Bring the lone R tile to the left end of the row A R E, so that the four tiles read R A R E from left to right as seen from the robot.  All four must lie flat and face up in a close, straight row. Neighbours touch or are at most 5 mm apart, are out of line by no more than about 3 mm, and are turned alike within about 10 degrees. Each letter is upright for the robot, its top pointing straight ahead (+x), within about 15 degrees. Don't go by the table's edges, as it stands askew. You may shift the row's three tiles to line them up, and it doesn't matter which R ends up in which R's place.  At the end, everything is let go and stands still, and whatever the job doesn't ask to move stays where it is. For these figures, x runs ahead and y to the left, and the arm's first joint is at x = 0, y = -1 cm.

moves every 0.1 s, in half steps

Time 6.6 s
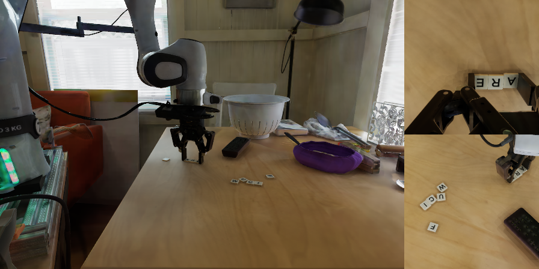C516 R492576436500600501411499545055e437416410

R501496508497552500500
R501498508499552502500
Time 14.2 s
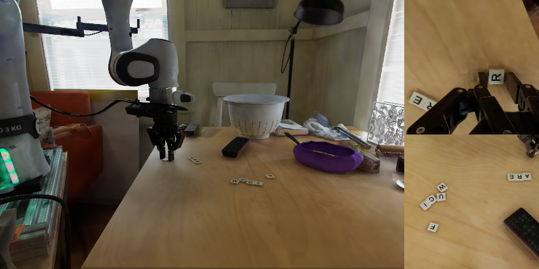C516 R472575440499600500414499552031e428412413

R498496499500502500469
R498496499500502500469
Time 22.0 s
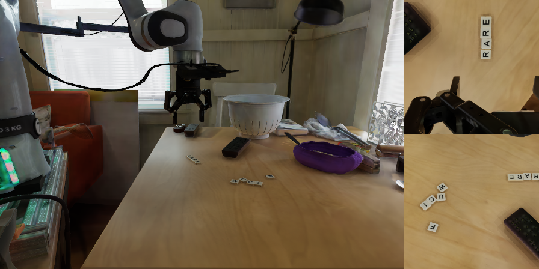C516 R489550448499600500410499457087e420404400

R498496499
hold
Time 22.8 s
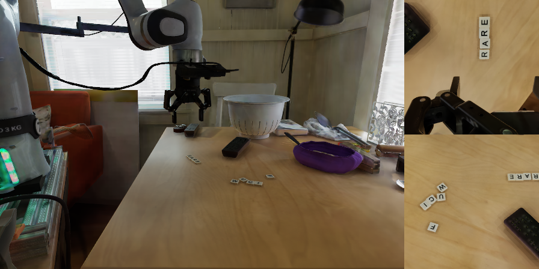C516 R489549447499600500410499457087e419404400

hold
hold
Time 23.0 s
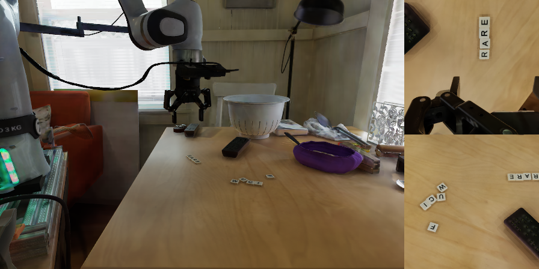C516 R489549447499600500410499457087e419404400

hold
hold
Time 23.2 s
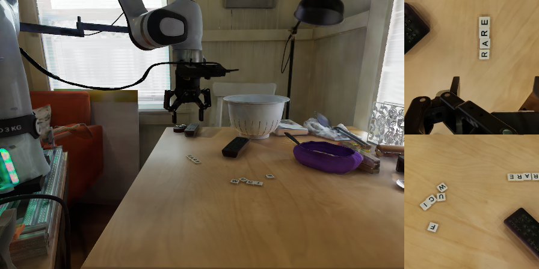C516 R489549447499600500410499457087e419404400

hold
hold
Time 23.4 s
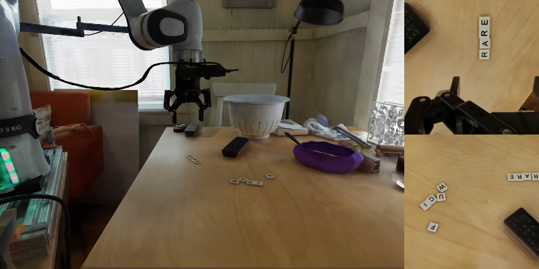C516 R489549447499600500410499457087e419404400

hold
hold
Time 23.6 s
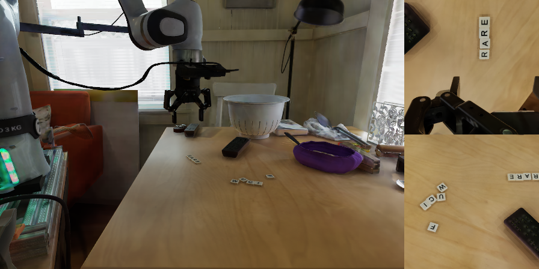C516 R489549447499600500410499457087e419404400

done
